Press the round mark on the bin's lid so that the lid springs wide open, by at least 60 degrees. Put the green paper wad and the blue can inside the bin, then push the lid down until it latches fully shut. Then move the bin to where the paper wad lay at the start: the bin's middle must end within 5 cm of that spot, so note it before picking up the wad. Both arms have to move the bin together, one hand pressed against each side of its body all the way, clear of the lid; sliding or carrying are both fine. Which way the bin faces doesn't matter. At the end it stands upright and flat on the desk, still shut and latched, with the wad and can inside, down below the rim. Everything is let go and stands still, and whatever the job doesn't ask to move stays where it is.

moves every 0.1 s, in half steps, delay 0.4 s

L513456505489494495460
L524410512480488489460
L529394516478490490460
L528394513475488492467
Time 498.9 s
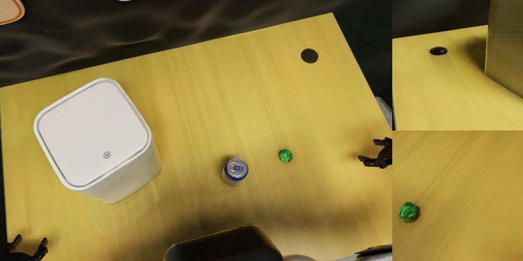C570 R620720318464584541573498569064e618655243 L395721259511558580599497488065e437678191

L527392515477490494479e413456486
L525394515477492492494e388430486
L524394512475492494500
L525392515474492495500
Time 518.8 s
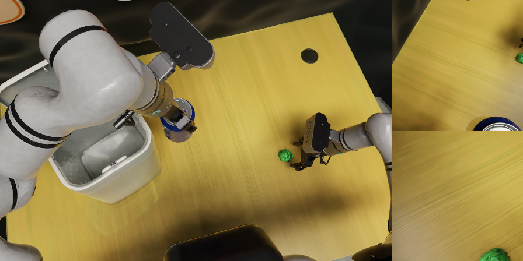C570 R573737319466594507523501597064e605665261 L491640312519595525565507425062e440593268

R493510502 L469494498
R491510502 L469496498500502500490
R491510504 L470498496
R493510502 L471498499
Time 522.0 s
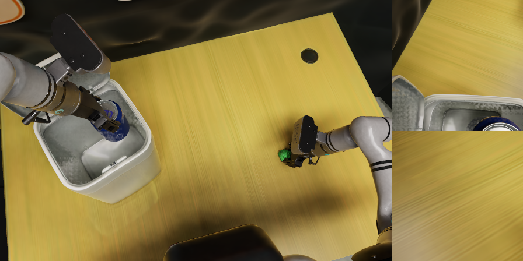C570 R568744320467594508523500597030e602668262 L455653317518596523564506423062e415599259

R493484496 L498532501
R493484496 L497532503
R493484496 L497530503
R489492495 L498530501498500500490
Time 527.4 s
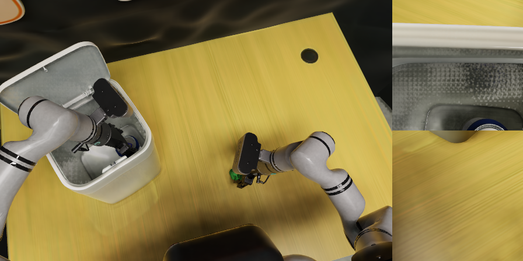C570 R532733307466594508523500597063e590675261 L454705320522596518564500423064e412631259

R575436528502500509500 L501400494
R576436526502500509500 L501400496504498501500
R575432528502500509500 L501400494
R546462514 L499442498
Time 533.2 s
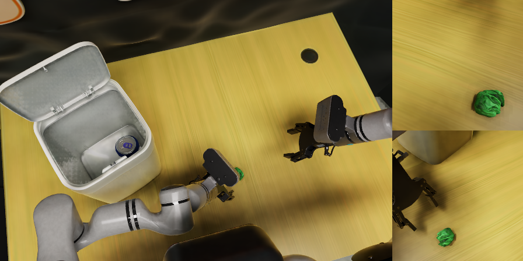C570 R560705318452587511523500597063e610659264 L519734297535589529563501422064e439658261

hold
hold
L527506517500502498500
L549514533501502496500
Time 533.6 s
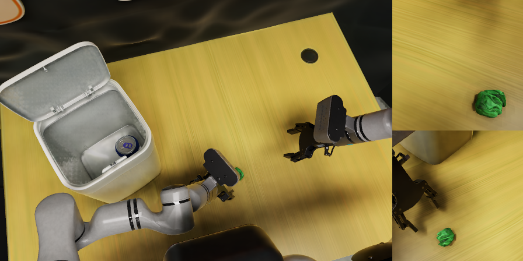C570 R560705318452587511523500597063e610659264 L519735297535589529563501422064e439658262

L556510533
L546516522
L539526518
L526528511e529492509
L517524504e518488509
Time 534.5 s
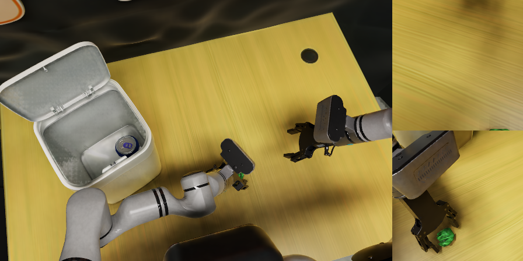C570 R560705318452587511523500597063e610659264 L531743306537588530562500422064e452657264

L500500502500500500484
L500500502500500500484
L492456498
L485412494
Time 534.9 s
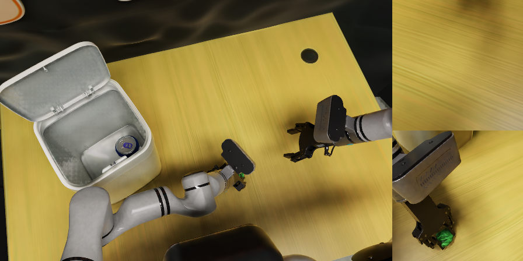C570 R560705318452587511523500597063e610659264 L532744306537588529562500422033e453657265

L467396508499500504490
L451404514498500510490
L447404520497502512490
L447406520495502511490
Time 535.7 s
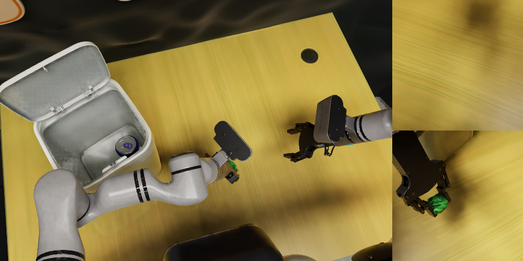C570 R560705318452587511522500597063e610659265 L522717307533591526561500421033e445641272

L447404520495500513490e503446505
L448408516493502511490
L448406516495500511490
L450404516495500511490
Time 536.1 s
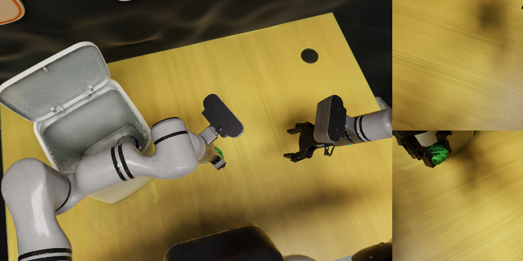C570 R560705318452587511522500597063e610659265 L511698310525594521560502420033e442627274

L452402517496502509490
L452402517496500509490
L473442510499500506490
L497482503
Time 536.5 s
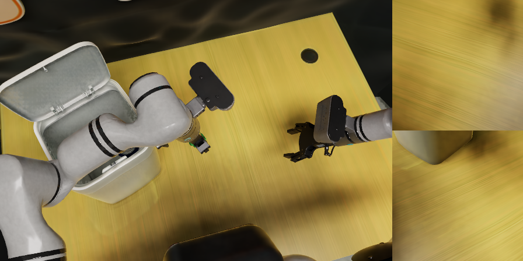C570 R560705318452587511522500597063e610659265 L500679314517597517559503420033e443615275

L502500499
hold
hold
L470498494497502503490
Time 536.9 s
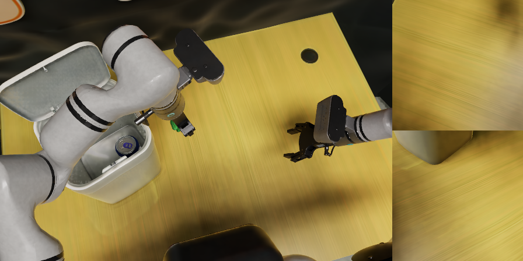C570 R560705318452587511522500597063e610659265 L492664316512598515559505420033e445604274

L441496489497502505490
L424494489496498507490
L448496493
L450496493499500504490
L437496490497500505490
L424494489497498505490
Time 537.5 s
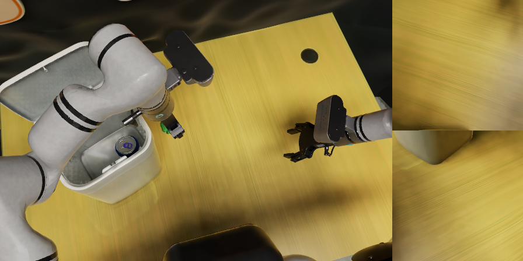C570 R560705318452587511522500597063e610659265 L485664315509599513558505418033e442604273

L451496491
L451496491497500503490
L438494490497502505490
L426494489496498507490
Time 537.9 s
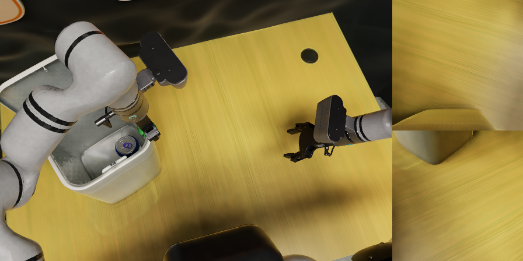C570 R560705318452587511522500597063e610659265 L473663313505599511557506418033e435603271

L448496493
L448504493497498503490e471488482
L434510491497500505490e465490476
L424510489496498507490
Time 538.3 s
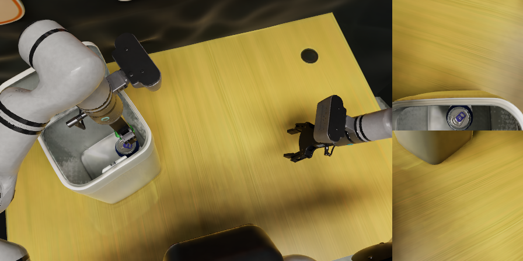C570 R560705318452587511522500597063e610659265 L462662311502600509556506417033e429603269

L454506492
L472530497
L475556502
L469570500496498501490
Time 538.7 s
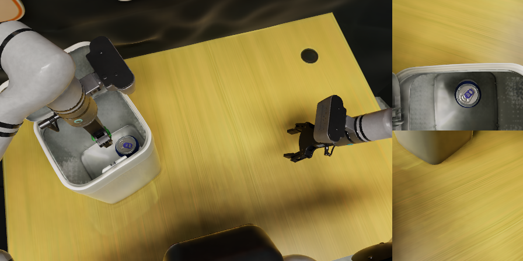C570 R560705318452587511522500597063e610659265 L449663309498600506556506417033e423601265

L482546499
L492548500
L493562502
L490576499498500500490
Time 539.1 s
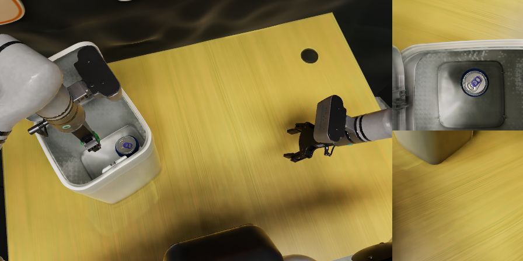C570 R560705318452587511522500597063e610659265 L443670309497600505556506418033e419605263

L494550500
L496552501499500498490
L497564503
L494576499496500499490
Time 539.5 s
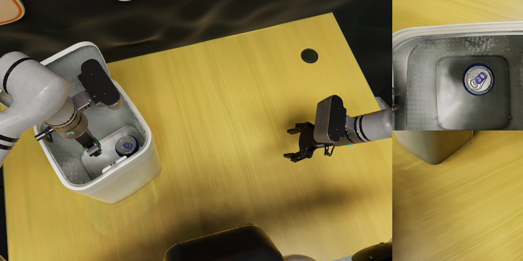C570 R560705318452587511522500597063e610659265 L441682309497600504556506418033e416611263

L498550500
L498550500
L497564503
L496576499496500499490
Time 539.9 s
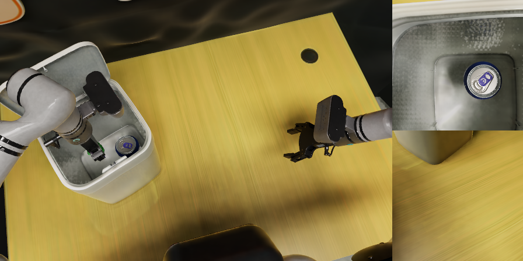C570 R560705318452587511522500597063e610659265 L440694310498600504556504417033e415618263

L498552500
L499552498
L498564500
L497576497496500499490
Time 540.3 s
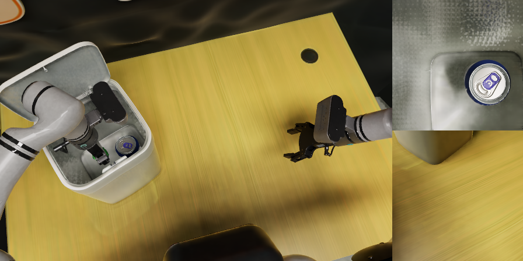C570 R560705318452587511522500597063e610659265 L439706311498600503556503417033e415624263

L500550498
L503550497e511538497
L502564500499500498490e516546496
L501576494
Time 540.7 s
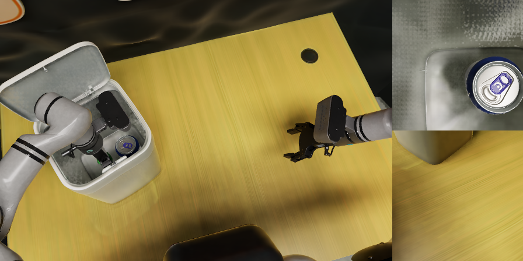C570 R560705318452587511522500597063e610659265 L439718311498600502556502417033e416631263

L503550497
L501542496
L498544500
L499530496498498500520
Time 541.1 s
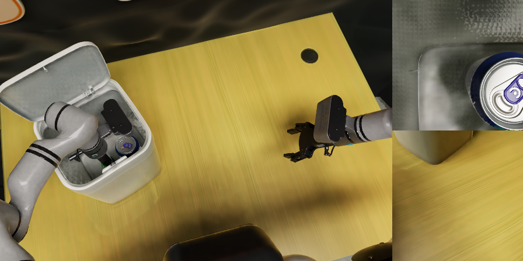C570 R560705318452587511522500597063e610659265 L438730311499600500556501417033e419639263

L503510497500500500519
L502502500500500500515
hold
hold
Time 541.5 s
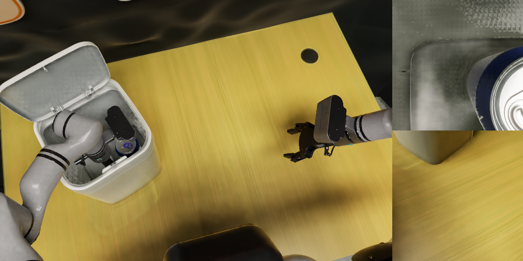C570 R560705318452587511522500597063e610659265 L438738311500600500556500417035e422643262

hold
hold
L500454500
L500408500502500500500
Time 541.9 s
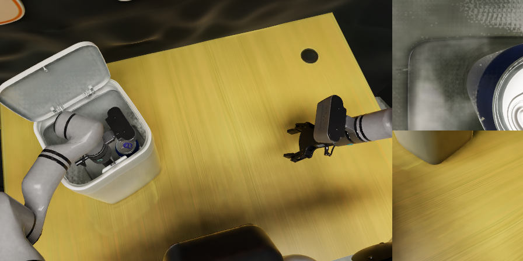C570 R560705318452587511522500597063e610659265 L438739310499600500557500418052e422643263

L494388507
L491390504503500503500
L495388503
L498388500e489456501
L500388498503498503500e495456503
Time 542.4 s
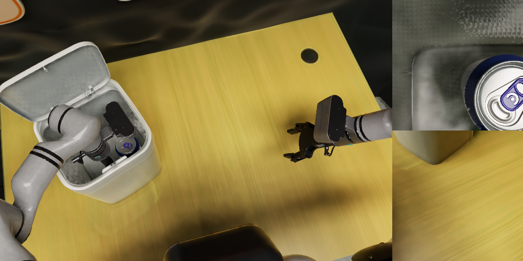C570 R560705318452587511522500597063e610659265 L440730310500600500556500417052e420640262

L499390498
L500388498
L502388499
L500434500
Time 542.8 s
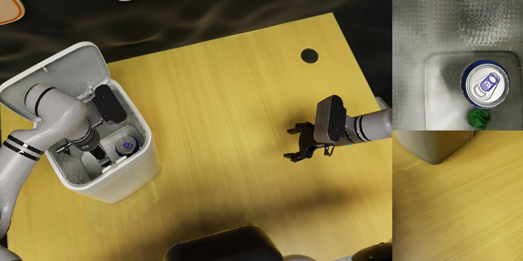C570 R560705318452587511522500597063e610659265 L440705310499600501556501417052e416627263

L498480501
hold
hold
hold
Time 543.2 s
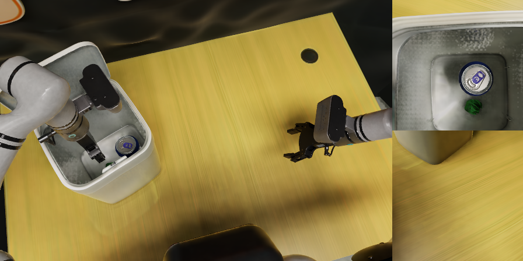C570 R560705318452587511522500597063e610659265 L441684309498600502556503417052e417617264

L502454499506498501460
L507406496512496503460
L512384501518490494461
L508386502520484485480
L503390503521480481495
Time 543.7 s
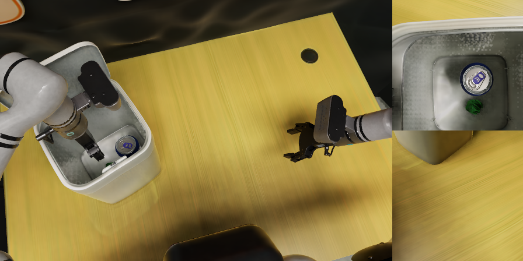C570 R560705318452587511522500597063e610659265 L440681309498600503557503418046e417614264

L504390501522478479500
L500396506522478479500e477446453
L497400512522478479500e481448452
L491402518522476479500
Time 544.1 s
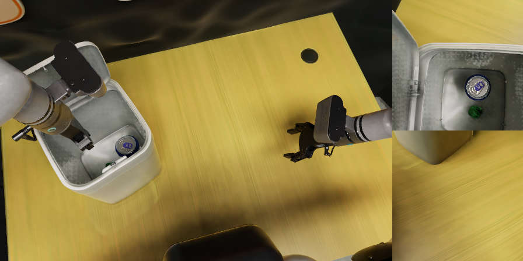C570 R560705318452587511522500597063e610659265 L442662308502599513563508423000e415606261

L492406525524478479500
L488414532523478481500
L485420535523478481500
L474440545521480483500
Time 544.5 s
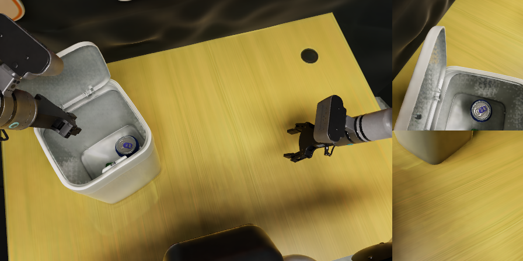C570 R560705318452587511522500597063e610659265 L443638310516594531578508437000e410595251

L466460553518482486500
L465476549513484489500
L467492549511488490500
L461508556510490492500
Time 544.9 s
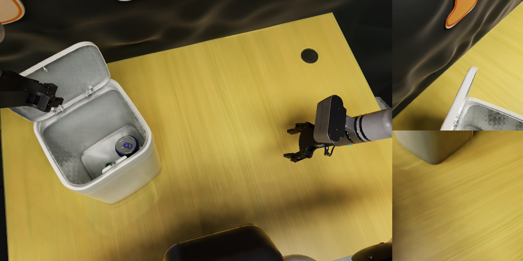C570 R560705318452587511522500597063e610659265 L440621317522585549587505451000e408591246

L458518557508490492500
L475512535503494495500
L494534507501496496500
L507558496
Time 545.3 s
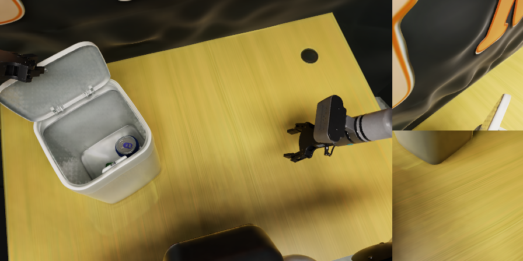C570 R560705318452587511522500597063e610659265 L433617327523577559592503461000e407592245

L501574490
L514554471496498499500
L531536452494498500500
L533534443491500502500
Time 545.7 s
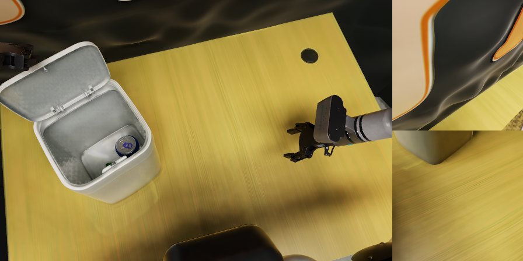C570 R560705318452587511522500597063e610659265 L430622333523574563593501464000e404597245

L516524463493498502500
L513526464491498502500
L524534455485496502500
L530540446483496504500e502504507
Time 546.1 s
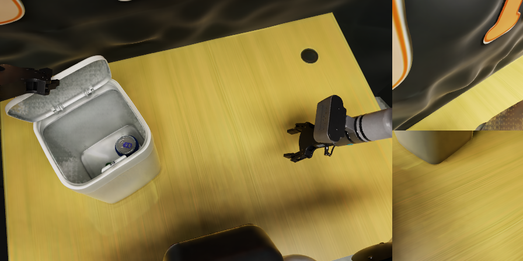C570 R560705318452587511522500597063e610659265 L435631326524576561594499465000e399602240

L517524465491498504500e500506506
L518530471489500501500
L525544465485498500500
L529554458481498501500
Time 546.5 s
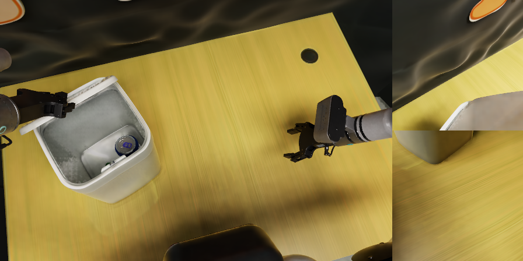C570 R560705318452587511522500597063e610659265 L441637317522580555594497467000e398603238

L521532474489500501500
L518536480489500501500
L519554474484498500500
L522560472483498502500
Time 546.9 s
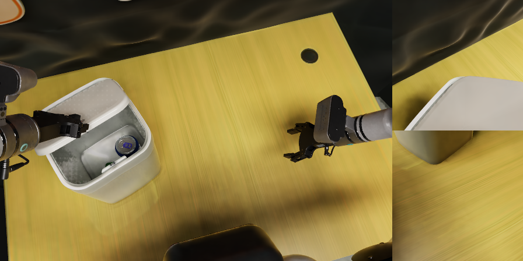C570 R560705318452587511522500597063e610659265 L445645310520586548595495470000e398604240

L515540481489500501500
L511532490494502500500
L505536495494498500500
L503536495494498500500
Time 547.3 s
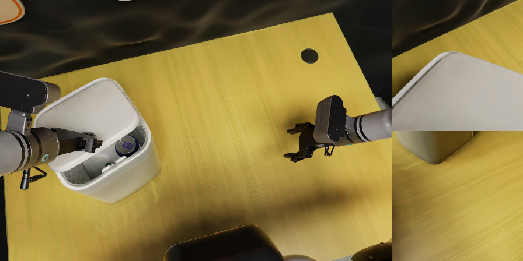C570 R560705318452587511522500597063e610659265 L448654304518590539596492472000e399605242

L503528495
L503524497496500499500
L503520497e504516509
L503516497
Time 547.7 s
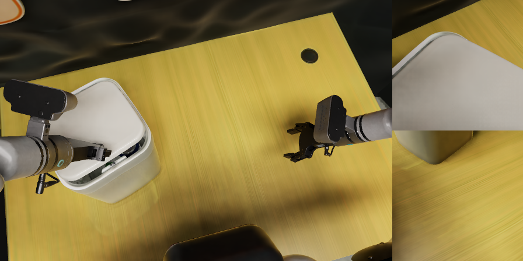C570 R560705318452587511522500597063e610659265 L450662302517593534596492473000e400608244

L503512497498498501500
L502510499
L502510499
L502512499498500500500
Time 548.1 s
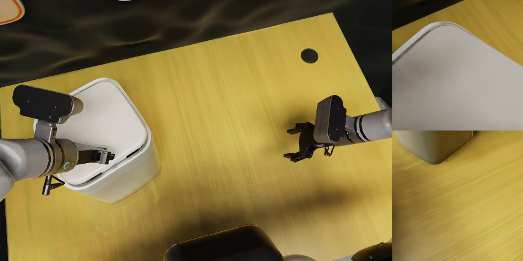C570 R560705318452587511522500597063e610659265 L451666301518593532596491473000e400611245

L500512498
L500506498
hold
hold
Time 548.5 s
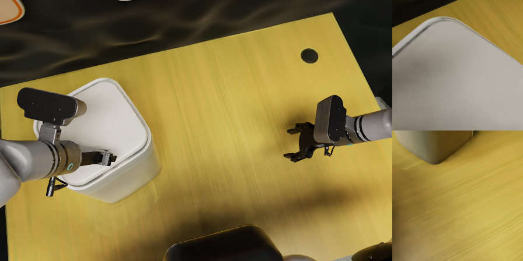C570 R560705318452587511522500597063e610659265 L451668301517594531596491474000e400612246

hold
L500506500
L500510500
L500512500
L500510500
L500510500
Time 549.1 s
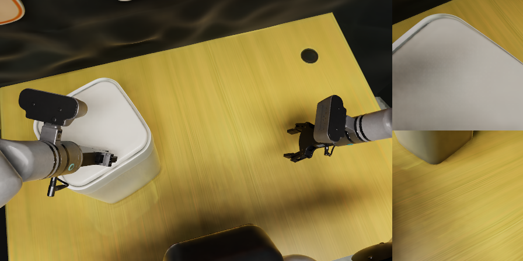C570 R560705318452587511522500597063e610659265 L451669301517594530596491474000e400613246

L500510500
L500510500
L500510500
L500500500
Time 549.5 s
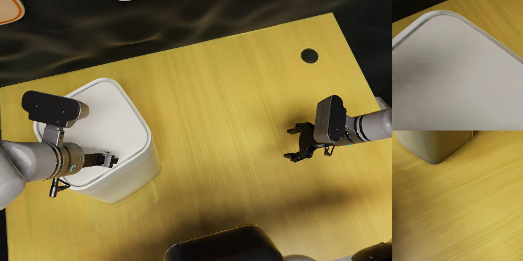C570 R560705318452587511522500597063e610659265 L452671301517594530596491474000e400614246

L500500500500500500500
hold
hold
L488468499
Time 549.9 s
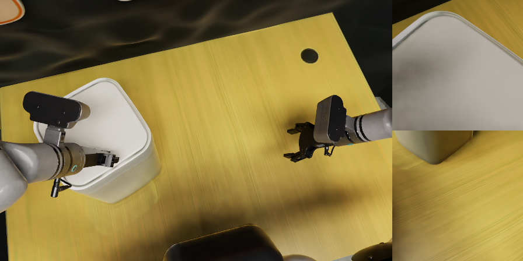C570 R560705318452587511522500597063e610659265 L452672301517593531596491474000e400614245

L477436500
L466420506
L458424502
L473456501
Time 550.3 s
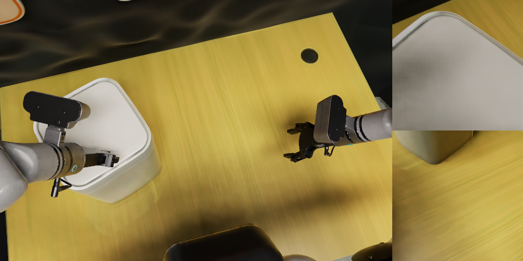C570 R560705318452587511522500597063e610659265 L451671301517594531596491474000e400613245

L493484502
L502496500
hold
hold
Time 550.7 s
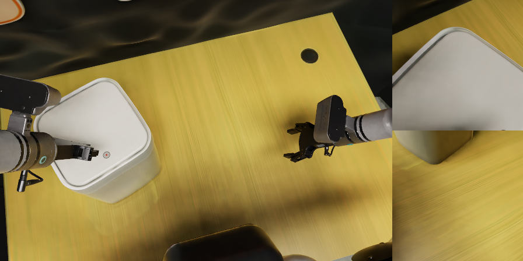C570 R560705318452587511522500597063e610659265 L445658301517594531596491474000e399607243

hold
R487500503500500502460 L490500498
R476502504501500502460 L481502495
R467502506501498504460 L475504494502500499500
R467502506501498504468 L475504494
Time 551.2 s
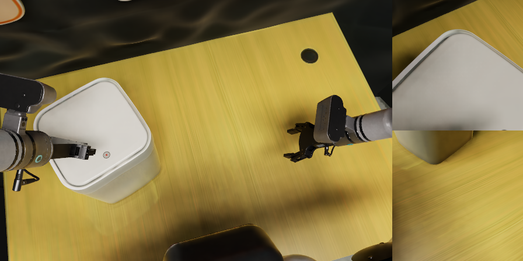C570 R560705318452587511522500597063e609660265 L444657301517594531596491474000e399606242

R469500507501500504480 L473506493
R467500506501500502496 L475506494502500500500
R467502506501498502500 L475504494
R470500505 L477504494500502498500
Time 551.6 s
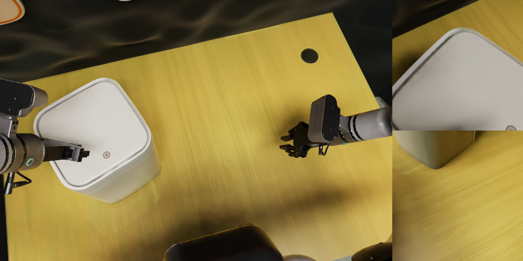C570 R556705319450586511522500598012e608661266 L441657300518593532596491473000e398607239

R472500505499498504500 L476504496
R469500507 L474506495502500499500
R467502506501500504500 L475506494
R467502506 L473506491
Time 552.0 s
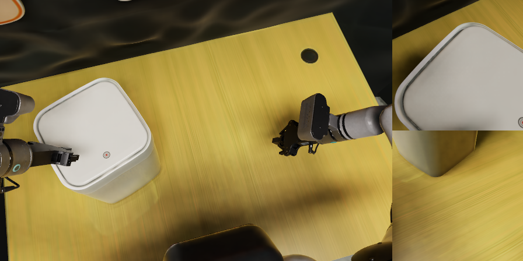C570 R550705320449585511521500598000e606662267 L436658299518593532595491471000e395608235

R467500506501498504500 L475506494502500499500
R467500506 L474506495
R467502506 L473506493
R470500505501498502500 L475504494502500499500
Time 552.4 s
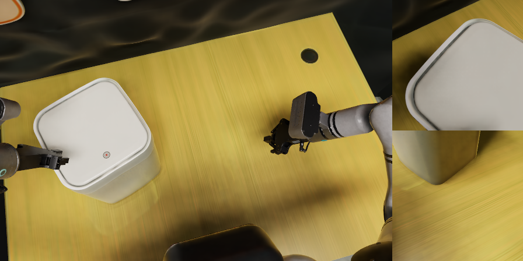C570 R544706321447584511521500598000e603663269 L431659297519592533595491470000e394610231

R470498505 L479508495
R470500505501498504500 L478514496502502499500
R467500506 L478514496504504499500
R467502506501500504500 L478516496505502497500
